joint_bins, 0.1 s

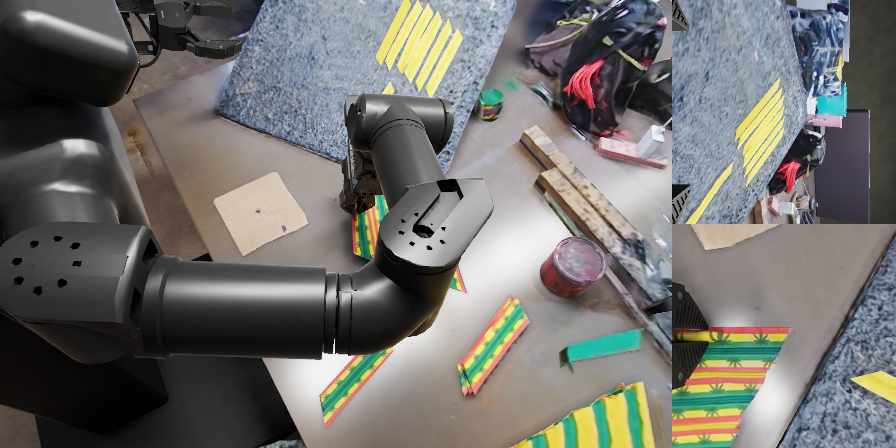R joints -89 -31 100 -100 -98 64 -6, 397 -30 63, -1 22 -97, 92 -37 -9, 9. L joints 59 23 45 -142 44 13 -15, 351 383 216, 95 -16 -27, -17 -99 -1, 108. Camera 135 -485 885, 22 46 -86, 89 -45 -1

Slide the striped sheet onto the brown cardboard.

130 119 122 118 112 122 115 0 128 128 128 128 128 128 128 255
